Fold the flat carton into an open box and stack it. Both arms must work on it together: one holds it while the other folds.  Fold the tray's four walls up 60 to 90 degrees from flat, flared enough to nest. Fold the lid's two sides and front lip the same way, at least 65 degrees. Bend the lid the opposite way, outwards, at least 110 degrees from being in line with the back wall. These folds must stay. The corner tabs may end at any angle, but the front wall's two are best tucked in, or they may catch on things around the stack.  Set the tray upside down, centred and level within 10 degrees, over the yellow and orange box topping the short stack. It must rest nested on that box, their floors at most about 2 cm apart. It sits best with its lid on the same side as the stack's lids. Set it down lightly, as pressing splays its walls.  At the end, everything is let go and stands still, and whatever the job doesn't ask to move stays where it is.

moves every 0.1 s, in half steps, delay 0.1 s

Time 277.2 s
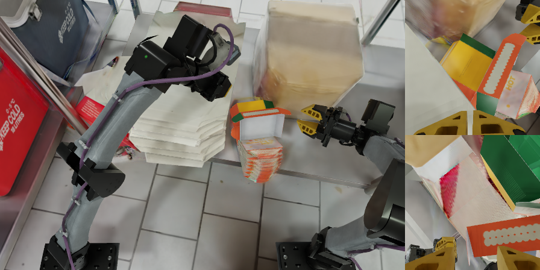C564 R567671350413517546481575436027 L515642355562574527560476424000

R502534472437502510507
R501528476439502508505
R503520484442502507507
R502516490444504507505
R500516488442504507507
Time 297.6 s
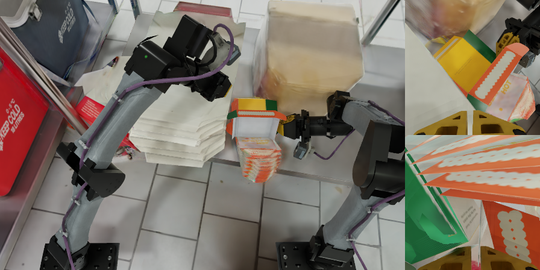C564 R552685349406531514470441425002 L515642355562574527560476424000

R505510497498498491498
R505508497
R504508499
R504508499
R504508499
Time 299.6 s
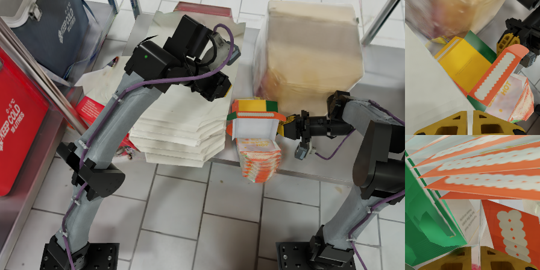C564 R552685348406532514469444423002 L515642355562574527560476424000

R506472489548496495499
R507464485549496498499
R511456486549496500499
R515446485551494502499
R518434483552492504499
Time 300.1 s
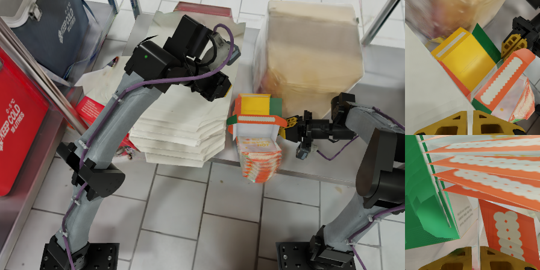C564 R554684347408533519469466411001 L515642355562574527560476424000

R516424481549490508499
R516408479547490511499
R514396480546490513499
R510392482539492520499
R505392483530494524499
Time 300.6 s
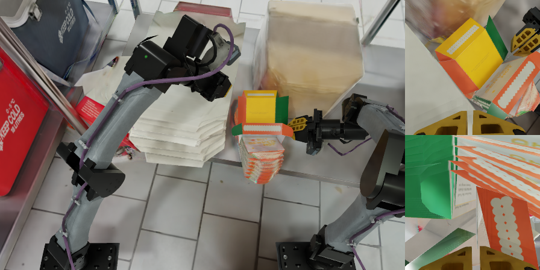C564 R559679345408535519476491403000 L515642355562574527560476424000

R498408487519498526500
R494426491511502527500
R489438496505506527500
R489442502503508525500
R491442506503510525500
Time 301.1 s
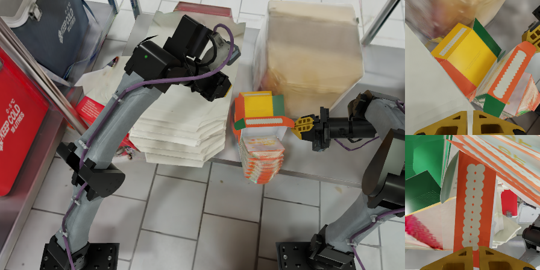C564 R560674342407534516482498402000 L515642355562574527560476424000

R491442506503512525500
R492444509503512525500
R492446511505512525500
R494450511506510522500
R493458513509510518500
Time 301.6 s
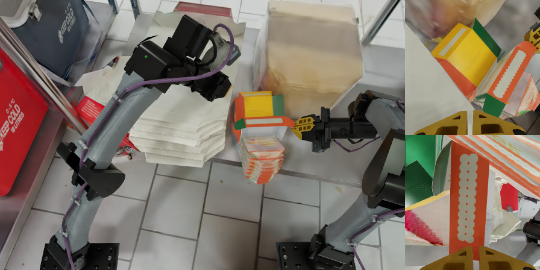C564 R560672342406530516481495402000 L515642355562574527560476424000

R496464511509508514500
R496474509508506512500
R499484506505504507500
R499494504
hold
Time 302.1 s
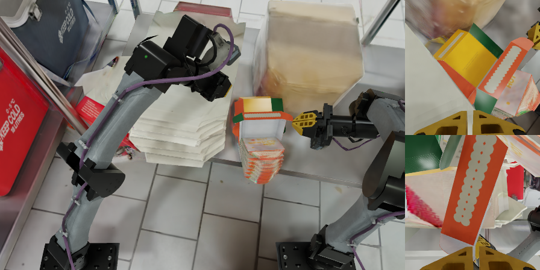C564 R559667343405523521478497402000 L515642355562574527560476424000

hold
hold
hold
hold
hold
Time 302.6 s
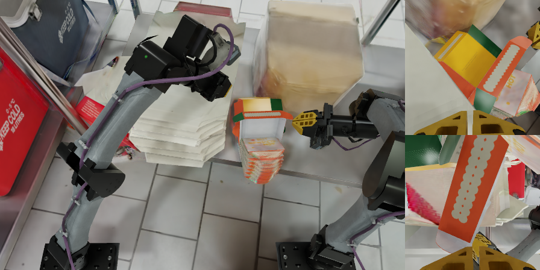C564 R559667343405523521478497403000 L515642355562574527560476424000

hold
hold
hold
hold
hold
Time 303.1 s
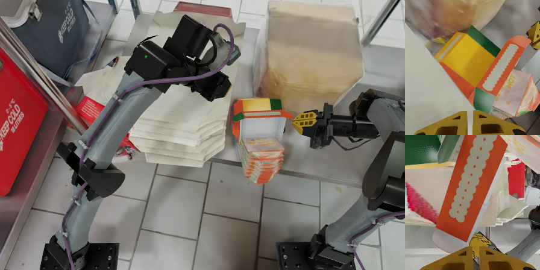C564 R559667343405523521478497403000 L515642355562574527560476424000

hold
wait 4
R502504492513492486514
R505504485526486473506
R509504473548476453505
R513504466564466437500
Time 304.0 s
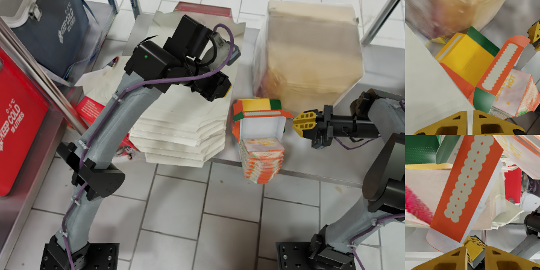C564 R559666341406530519482507402004 L515642355562574527560476424000

R517508465574462427505
R517516465576458424500
R518524469577456422505
R514530470573456419500
R510532480574454417506
